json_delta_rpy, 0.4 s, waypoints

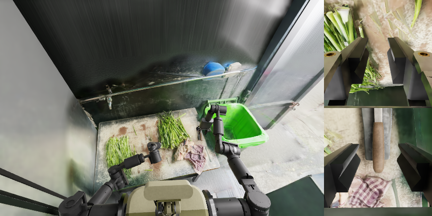R 597 -367 88, 0 0 -100, -9 -100 0, 44. L 523 46 66, 51 -5 -86, 9 100 -1, 22. Camera -60 30 1245, 64 -4 -77, -5 -100 1

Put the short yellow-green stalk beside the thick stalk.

{"right": {"position": {"x": 0.2, "y": -0.1, "z": -0.1}, "grip": 0.59}, "left": {"position": {"x": -85.1, "y": 125.9, "z": -17.3}, "rotation": {"roll": 1.0, "pitch": 1.7, "yaw": 28.7}, "grip": 0.31}}
